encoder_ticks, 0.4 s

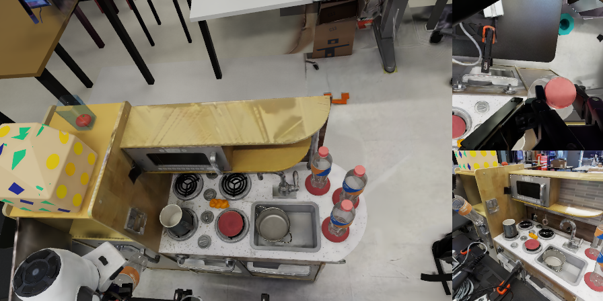R joints 37 -22 -6 -156 10 137 14, 319 230 390, -5 17 -98, -17 97 18, 32. Camera 308 -202 1141, 47 22 -85, 11 -97 -19
2468,1793,1982,270,2164,3604,2210,32

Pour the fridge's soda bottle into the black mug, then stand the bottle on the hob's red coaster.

2385,1952,1874,432,2251,3524,2323,0
